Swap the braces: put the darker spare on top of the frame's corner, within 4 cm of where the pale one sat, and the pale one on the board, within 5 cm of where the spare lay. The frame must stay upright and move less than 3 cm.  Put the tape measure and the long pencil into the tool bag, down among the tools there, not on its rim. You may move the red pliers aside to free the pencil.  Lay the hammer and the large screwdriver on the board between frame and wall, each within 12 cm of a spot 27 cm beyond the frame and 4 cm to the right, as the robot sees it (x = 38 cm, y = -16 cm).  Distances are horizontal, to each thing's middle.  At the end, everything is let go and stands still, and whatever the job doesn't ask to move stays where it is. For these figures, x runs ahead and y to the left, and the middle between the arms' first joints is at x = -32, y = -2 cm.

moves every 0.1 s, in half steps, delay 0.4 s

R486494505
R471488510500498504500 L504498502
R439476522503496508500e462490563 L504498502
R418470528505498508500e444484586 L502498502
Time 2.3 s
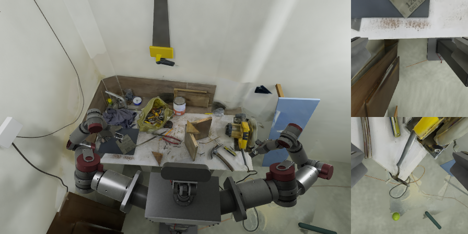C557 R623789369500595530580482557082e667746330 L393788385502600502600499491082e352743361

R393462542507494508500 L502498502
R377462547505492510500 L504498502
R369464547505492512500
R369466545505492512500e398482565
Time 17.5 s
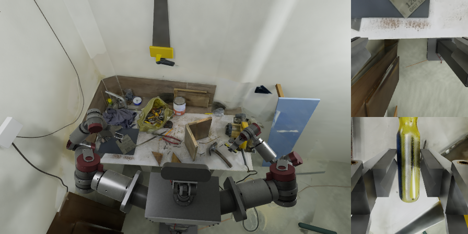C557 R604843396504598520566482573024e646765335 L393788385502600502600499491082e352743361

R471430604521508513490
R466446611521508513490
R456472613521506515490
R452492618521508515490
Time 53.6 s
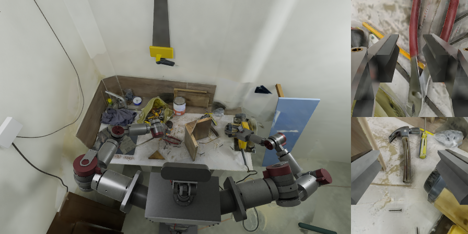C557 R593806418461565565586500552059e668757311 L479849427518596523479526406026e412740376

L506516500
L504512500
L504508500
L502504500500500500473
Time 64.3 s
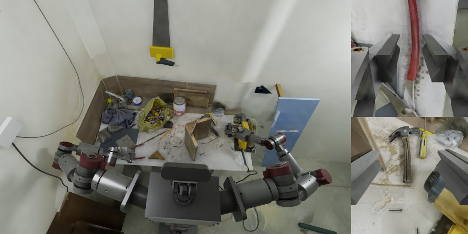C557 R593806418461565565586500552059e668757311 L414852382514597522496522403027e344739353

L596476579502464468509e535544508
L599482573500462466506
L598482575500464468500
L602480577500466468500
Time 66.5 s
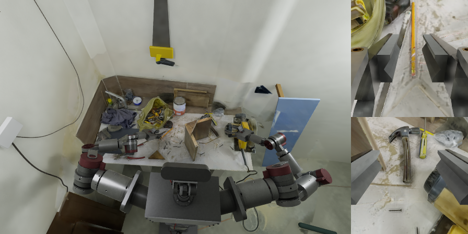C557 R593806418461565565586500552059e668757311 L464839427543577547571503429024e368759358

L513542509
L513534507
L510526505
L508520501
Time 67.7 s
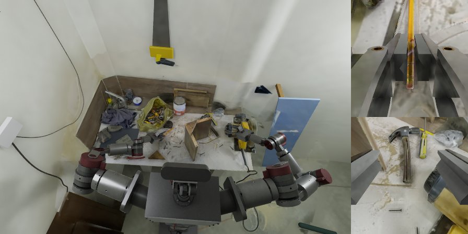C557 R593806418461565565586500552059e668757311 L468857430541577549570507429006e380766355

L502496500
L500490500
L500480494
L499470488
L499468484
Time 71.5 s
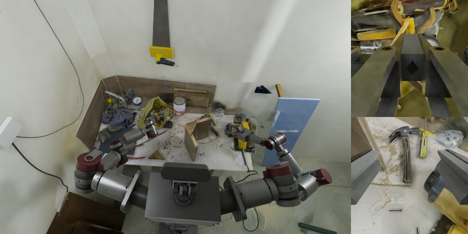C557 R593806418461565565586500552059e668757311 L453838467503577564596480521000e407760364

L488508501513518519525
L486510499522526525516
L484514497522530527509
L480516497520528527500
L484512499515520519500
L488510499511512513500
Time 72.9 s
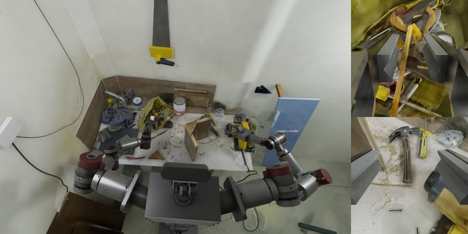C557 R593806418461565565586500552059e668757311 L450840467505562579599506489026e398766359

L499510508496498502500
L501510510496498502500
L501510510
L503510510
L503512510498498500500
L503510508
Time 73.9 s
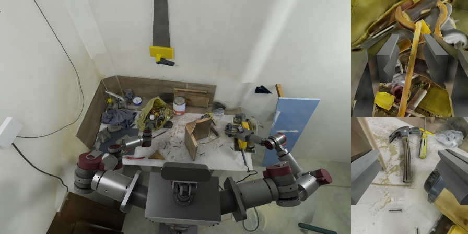C557 R593806418461565565586500552059e668757311 L448845471502564577599508492026e404764360

L500502500500500500473
L498502500500500500485
L498502498500500500494
L498502498500500500494
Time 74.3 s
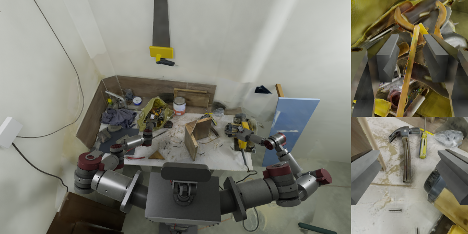C557 R593806418461565565586500552059e668757311 L449845473503564577599507491021e406764360

L498502500500500500494
L500500502
L500500504
L503498510
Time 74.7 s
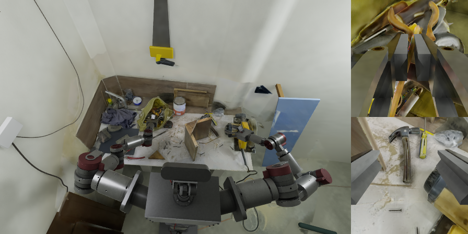C557 R593806418461565565586500552059e668757311 L451845472503563577599506490007e407764360

L505496514
L509494517
L512494521500504500494
L518494523500508500494
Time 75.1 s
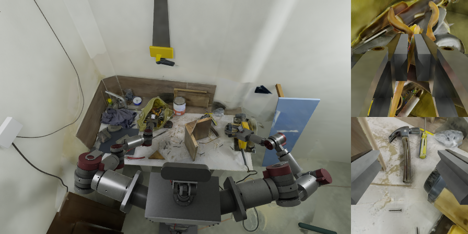C557 R593806418461565565586500552059e668757311 L451845473503564577599506490007e408763360

L520494523500508500494
L521494519500508498494
L521494517500508498494
L515496511500506500494
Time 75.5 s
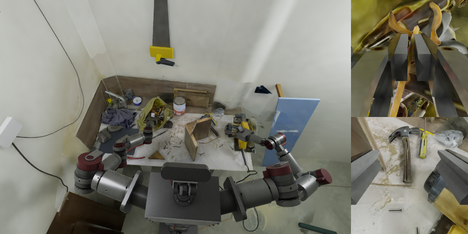C557 R593806418461565565586500552059e668757311 L450845477503564577599508489007e412762361

L519494507
L510498505
L506500502
L506500502
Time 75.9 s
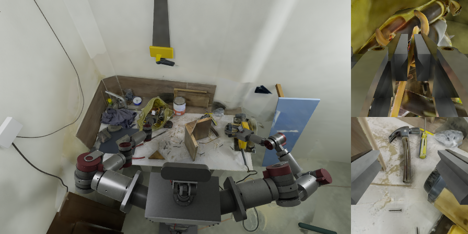C557 R593806418461565565586500552059e668757311 L452844481507564576598508484006e421759360

L506500502e490504499
L504498502e488506499
L502498502e492506497
hold
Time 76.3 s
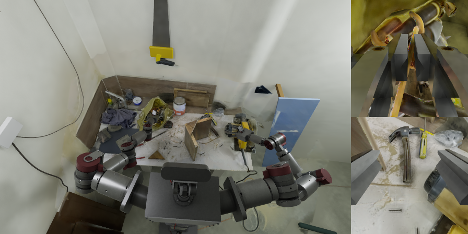C557 R593806418461565565586500552059e668757311 L453844481508564576598508483006e424758360

L504496502
L502496502
hold
hold
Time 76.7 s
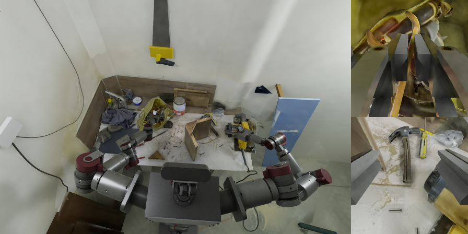C557 R593806418461565565586500552059e668757311 L454844481509564576598507483006e423758361

hold
hold
hold
hold
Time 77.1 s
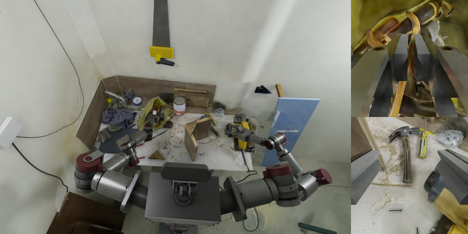C557 R593806418461565565586500552059e668757311 L454844481508564576598507483006e423758361

hold
hold
L502500500
L506498498
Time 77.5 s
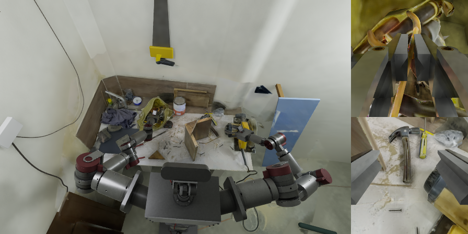C557 R593806418461565565586500552059e668757311 L454844481508564576598507483006e423758361

L508498495500498500494e504502496
L506500494500496498494
L506498496500496500494
L506500496e520492499
L508498499500500500514
L504500500500500500509
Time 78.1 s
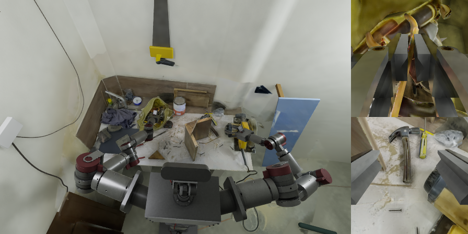C557 R593806418461565565586500552059e668757311 L455843481508564576598507484006e424758361

L502498500500500500506
hold
hold
hold
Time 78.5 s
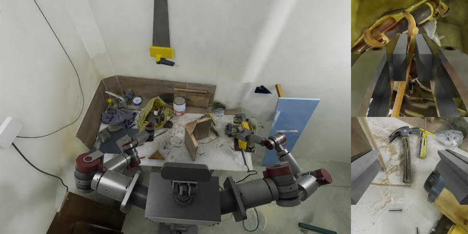C557 R593806418461565565586500552059e668757311 L456844480506564576599507486012e426757360

hold
hold
hold
hold
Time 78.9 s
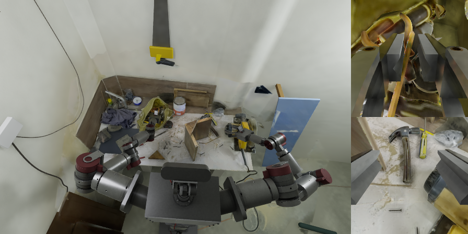C557 R593806418461565565586500552059e668757311 L457843480507564576599507485015e425757360

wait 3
L500496496
L501492492500498500500
L499488480500494500508
L502478472500494500508
L499470460500494496509
L501460454500496496505
L500458446498500496507
L506454439498502496505
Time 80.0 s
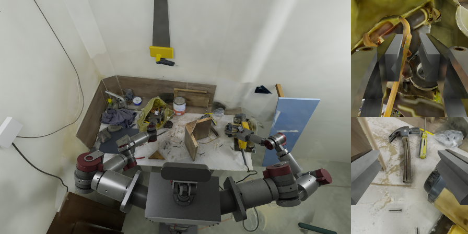C557 R593806418461565565586500552059e668757311 L458840478505564577599508487019e418761359

L514458441500512504507
L520464444503520514505e461510491
L526472448506528524507e472502500
L533476454509536535505
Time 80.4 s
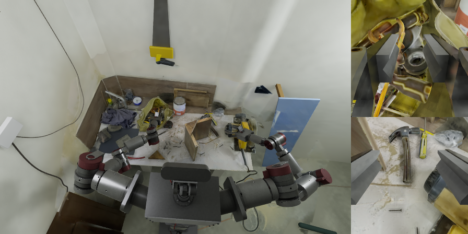C557 R593806418461565565586500552059e668757311 L460830467507564577599505488028e408768355

L537482455509538539510
L539484459509540541508
L538492463511540543514
L536498469511538543510
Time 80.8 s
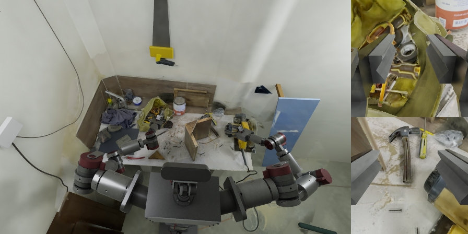C557 R593806418461565565586500552059e668757311 L466822456512563577593520470036e401770353

L536508473513536545514
L536512477515536545510
L533518480513534545511
L531524484513532545506
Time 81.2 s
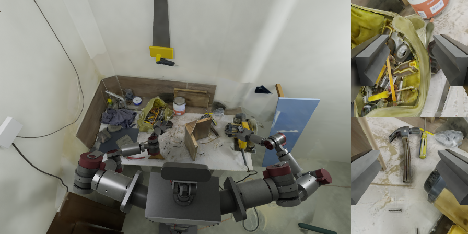C557 R593806418461565565586500552059e668757311 L474820447515561577568550447050e401769354

L525534490513528541507
L520544497511524537500
L514548501508520531500
L508546503508516524500
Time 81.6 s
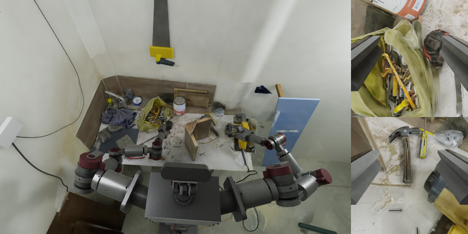C557 R593806418461565565586500552059e668757311 L480824442515559580530574440064e405768356

L506534504505510516500
L504522502503506512500e518494501
L504510500500502506500e510494505
hold
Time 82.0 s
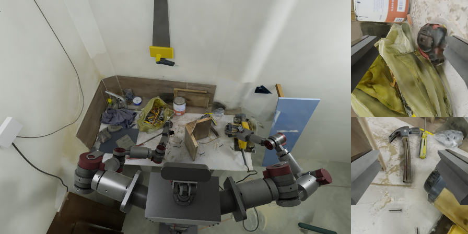C557 R593806418461565565586500552059e668757311 L483833442513557581499582443069e411767355

hold
hold
hold
L500500502500502500483
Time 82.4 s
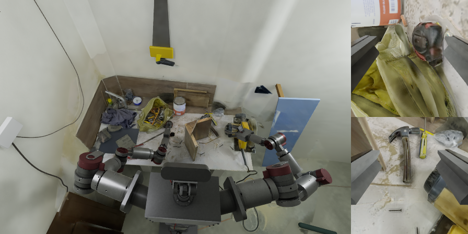C557 R593806418461565565586500552059e668757311 L484837442512556582491583445069e414766355

L500502504500502500483
L500504506500500500471
L503506508498500500481
L503508510498502500472
L505508512498502502481
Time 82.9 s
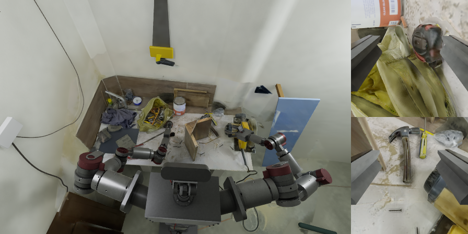C557 R593806418461565565586500552059e668757311 L484837442513556582491583445058e414766355

L503510512498502502473
L507508512498502500482
L503510514498502500494
L503512516498502500500
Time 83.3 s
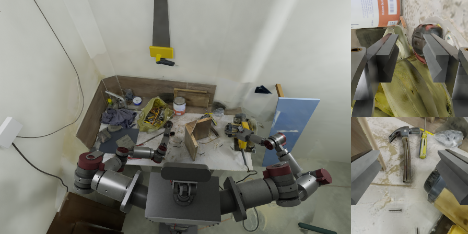C557 R593806418461565565586500552059e668757311 L484839444512557581490582444023e415766355

L499516520
L500516522498502502500
L498516522
L498516522
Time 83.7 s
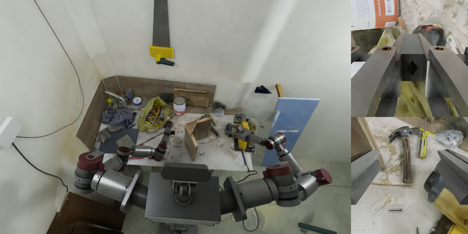C557 R593806418461565565586500552059e668757311 L484841447513558580489581443000e417765356

L497512520498502500500e514490505
L497508516e511490507
L495504516
L495506512
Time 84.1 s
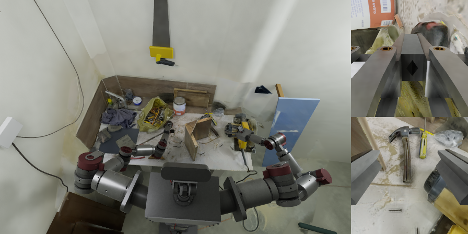C557 R593806418461565565586500552059e668757311 L483845452513559579488580442000e420764355

L497504510
L500502506
hold
hold
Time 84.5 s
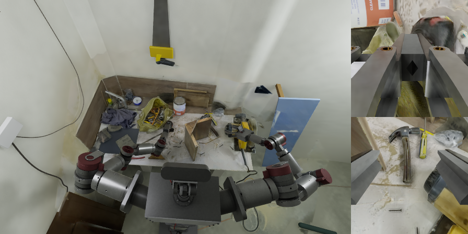C557 R593806418461565565586500552059e668757311 L483847456513560579487580441000e422763355

hold
hold
L500502500
hold
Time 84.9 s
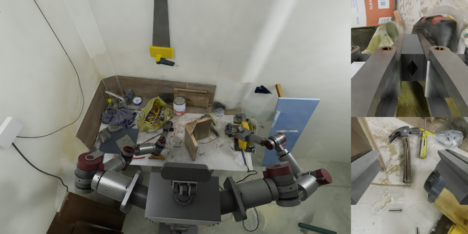C557 R593806418461565565586500552059e668757311 L482847457513560579487580441000e424762355

L500504500
L500508500
L502508498
L504506498
L506504500
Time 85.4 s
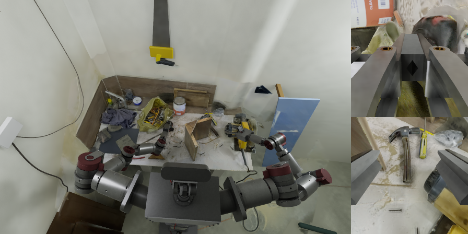C557 R593806418461565565586500552059e668757311 L483847457514560579487580441000e424762355

L510502497
L514500497
L516500499
L520502497
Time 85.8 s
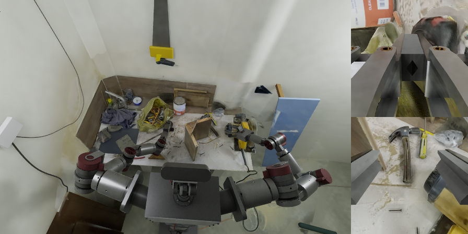C557 R593806418461565565586500552059e668757311 L483848457514560579487580442000e427763353

L522500494e513486511
L516500499e510478527
L508498505e516472529
L503496510e520474521
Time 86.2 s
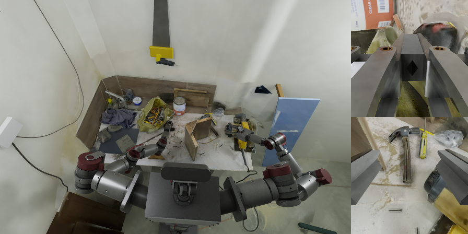C557 R593806418461565565586500552059e668757311 L485849457514560579487580441000e432762349

L505492510
L503494508
L502496504
hold
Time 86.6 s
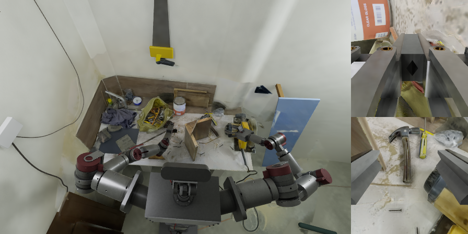C557 R593806418461565565586500552059e668757311 L489849455515561578488580441000e435759351

hold
hold
hold
L500498500500498500514
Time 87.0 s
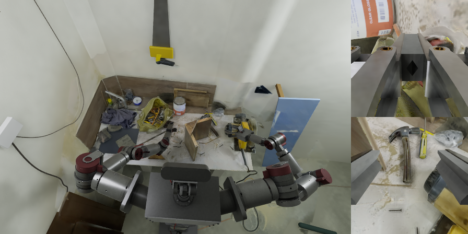C557 R593806418461565565586500552059e668757311 L489849457514560579487580441000e436758352

L500496500500498500506
L500492500500500500505
L496490500
L490492501e473472548
L484490507e479474540
L481490511500500502505
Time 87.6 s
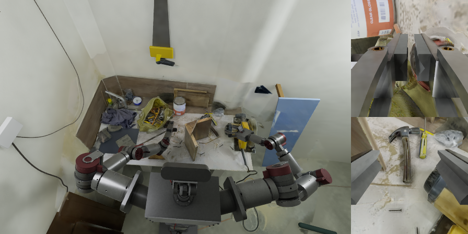C557 R593806418461565565586500552059e668757311 L489848456514560579488580441006e436757353

L480496507500500500505
L480498507
L482500507
L486502505
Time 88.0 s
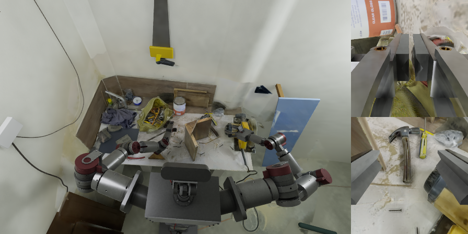C557 R593806418461565565586500552059e668757311 L488847456514560578488580441005e432753360

L488504501
L492506501
L494506500
L498506498
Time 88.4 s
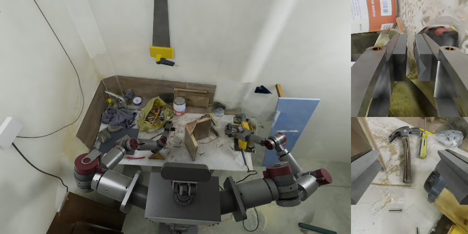C557 R593806418461565565586500552059e668757311 L485847457514560578488580441008e429751363

L498506498
L498504500
L498504500
hold
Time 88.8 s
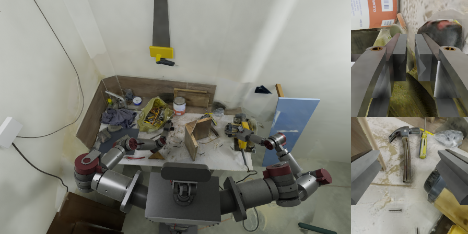C557 R593806418461565565586500552059e668757311 L484847458514560579488580441008e428752364

hold
hold
hold
hold
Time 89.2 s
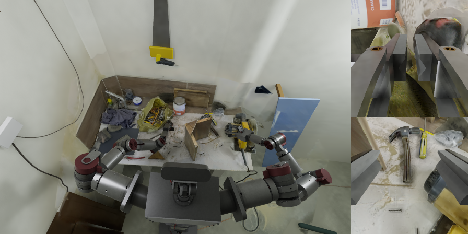C557 R593806418461565565586500552059e668757311 L483847458514560579488580441008e428752363

hold
L500500500500500500507
L500500500500500500507
hold
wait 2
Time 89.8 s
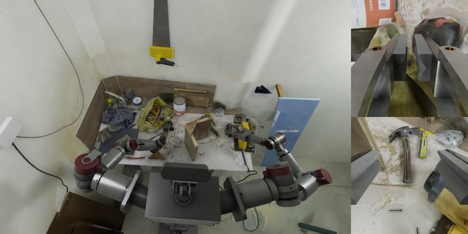C557 R593806418461565565586500552059e668757311 L483848458514560579488580441010e428752363

hold
L502500498
L504500498
L508500497
L512500495
L518500493
L522500492
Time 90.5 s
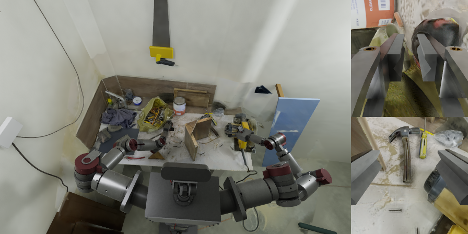C557 R593806418461565565586500552059e668757311 L483848458514560579488580441014e429752363

L521502490
L519502491
L514502493
L510502493
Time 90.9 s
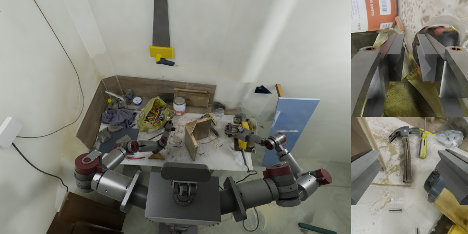C557 R593806418461565565586500552059e668757311 L486847457514560579488580441014e431753360

L506502496
hold
hold
hold
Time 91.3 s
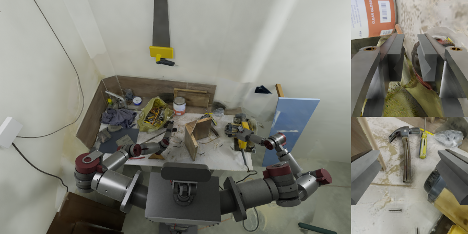C557 R593806418461565565586500552059e668757311 L489848456514560579488580441014e435755356

hold
L494500502
L490498505
L483496509
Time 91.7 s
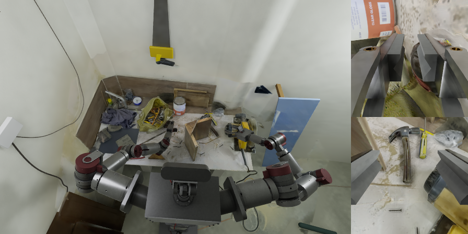C557 R593806418461565565586500552059e668757311 L489848456514560579488580441014e435755356

L477496514
L477498514
L479500512
L485500509
L488500507
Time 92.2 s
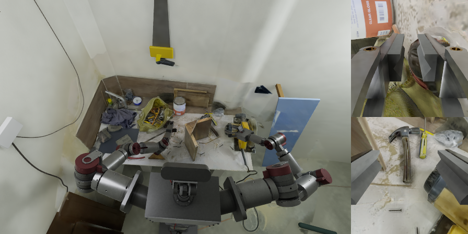C557 R593806418461565565586500552059e668757311 L488848455514561578488580441014e433754359

L494500504500498500508
L498498502500500500508
L502500498500500500505
hold
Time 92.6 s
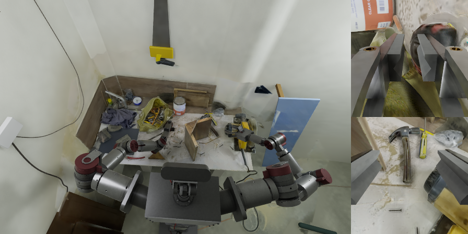C557 R593806418461565565586500552059e668757311 L484848457514560578488580441014e429753362

hold
hold
hold
hold
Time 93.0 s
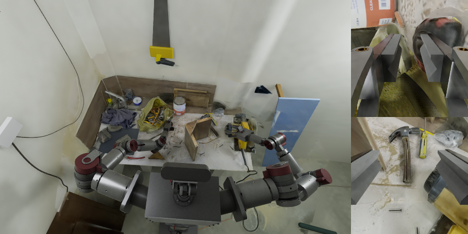C557 R593806418461565565586500552059e668757311 L483848459513560579488580441021e429753362

hold
hold
L500500500500500500506
L500500500500500500506
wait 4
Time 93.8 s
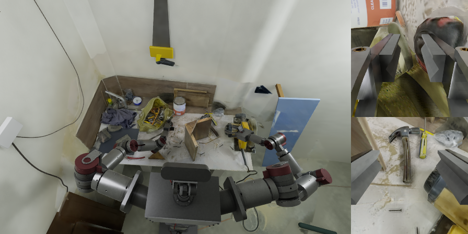C557 R593806418461565565586500552059e668757311 L483848459513560579488580441025e429753362

hold
L502500500
L506500498
L510500495
L514500497
L516500495
L518500493
